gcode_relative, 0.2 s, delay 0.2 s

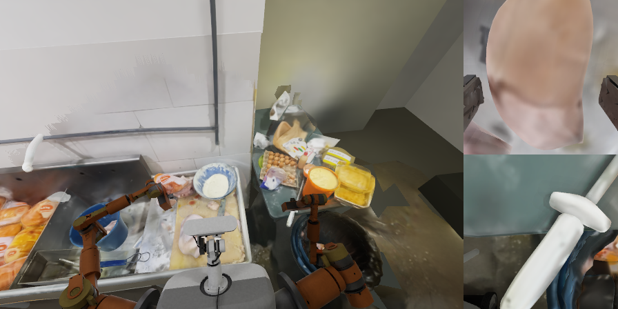R 423 -449 31, 27 1 -96, 0 -100 0, 84. L 560 335 30, 8 -7 -99, -93 -36 -5, 58. Camera -60 -57 1151, 66 -4 -75, -10 -99 -3

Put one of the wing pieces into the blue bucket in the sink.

T2 G91 G1 X0.4 Y-0.5 Z-2.9 A0.0 B0.0 C0.0 S57.4
